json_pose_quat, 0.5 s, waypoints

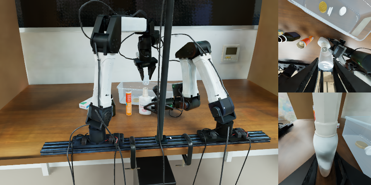R 260 37 40, 21 96 -20, 98 -22 -1, 33. L 262 37 198, 4 -4 -100, 17 -98 5, 30. Camera -704 150 511, 92 -8 -37, -8 -100 0
{"right": {"position": [0.260, 0.037, 0.040], "rotation": [0.397, -0.605, -0.482, -0.493], "gripper": 0.033}, "left": {"position": [0.262, 0.037, 0.198], "rotation": [0.024, 0.996, 0.086, 0.020], "gripper": 0.030}}

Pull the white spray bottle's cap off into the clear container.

{"right": {"position": [0.263, 0.034, 0.040], "rotation": [0.395, -0.608, -0.480, -0.495], "gripper": 0.000}, "left": {"position": [0.265, 0.034, 0.215], "rotation": [0.040, 0.993, 0.101, 0.039], "gripper": 0.000}}
